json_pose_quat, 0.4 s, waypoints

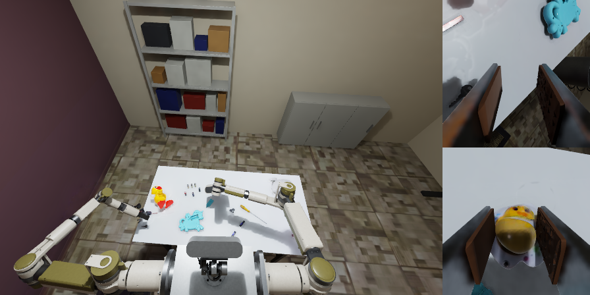R 591 7 98, 61 0 -79, 8 -99 6, 33. L 341 456 114, -10 -67 -73, -40 -65 65, 29. Camera -73 -5 1317, 65 -1 -76, 1 -100 2
{"right": {"position": [0.591, 0.007, 0.098], "rotation": [0.018, 0.945, 0.048, 0.322], "gripper": 0.033}, "left": {"position": [0.341, 0.456, 0.114], "rotation": [0.364, 0.908, -0.207, 0.029], "gripper": 0.029}}

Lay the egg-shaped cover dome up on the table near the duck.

{"right": {"position": [0.570, 0.011, 0.111], "rotation": [-0.028, 0.934, 0.241, 0.263], "gripper": 0.021}, "left": {"position": [0.379, 0.348, 0.137], "rotation": [0.354, 0.829, -0.417, 0.112], "gripper": 0.048}}
